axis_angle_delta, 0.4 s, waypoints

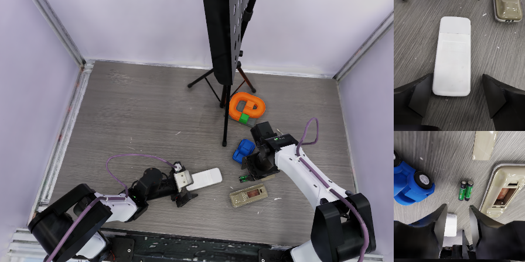R 279 -165 46, 0 1 -100, -93 -38 -1, 36. L 228 30 20, 34 -86 -39, -92 -38 4, 78. Camera 61 6 892, 40 2 -92, 7 -100 1

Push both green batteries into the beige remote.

right position: -0.2 -0.1 -0.1; rotation: -0.55 0.80 -0.23 0.8; gripper: 3.6
left position: 0.8 -0.6 3.0; rotation: -0.69 -0.72 0.04 3.6; gripper: 8.0
